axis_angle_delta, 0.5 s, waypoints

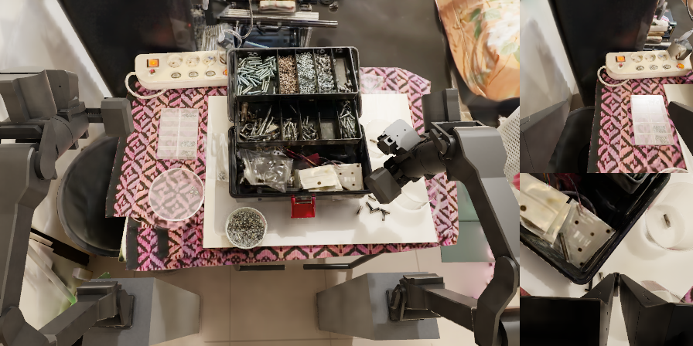R 264 -271 124, 23 19 -95, 60 -80 -1, 4. L 349 308 257, 77 -1 -64, -2 -100 0, 86. Camera -20 15 848, 36 -2 -93, -2 -100 1

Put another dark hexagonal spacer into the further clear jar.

right position: 11.5 -2.1 -6.0; rotation: 0.07 -0.09 0.99 21.5; gripper: 0.0
left position: 0.0 0.0 0.0; rotation: 0.78 -0.48 0.40 0.1
